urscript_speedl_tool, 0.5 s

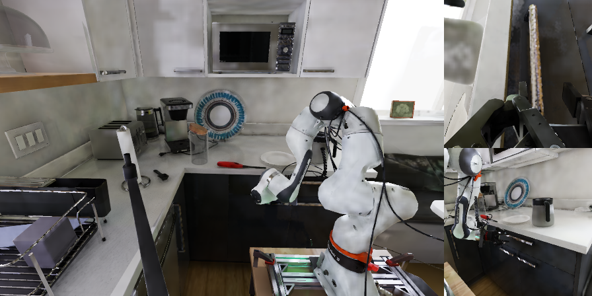R 430 633 982, 78 19 59, 1 95 -31, 45. Camera 559, 0 38 92, 100 0 0

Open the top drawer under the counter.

speedl(in_tool([0.000, 0.000, 0.024, 0.01, 0.00, -0.01]), a=5)
rq_move(122)
